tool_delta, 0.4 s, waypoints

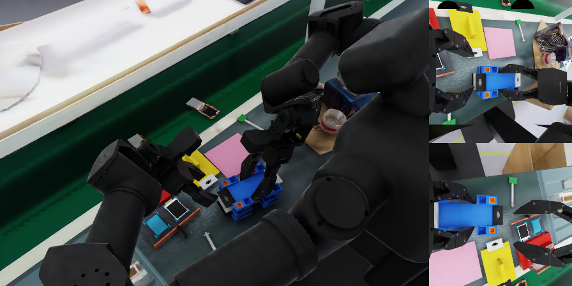R 102 783 500, -33 93 -17, -47 0 88, 54. L -17 752 475, 51 82 26, 45 0 -89, 70. Camera 862, 0 77 64, 100 0 0

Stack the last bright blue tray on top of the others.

R499501503500500500490 L500500500500500500501
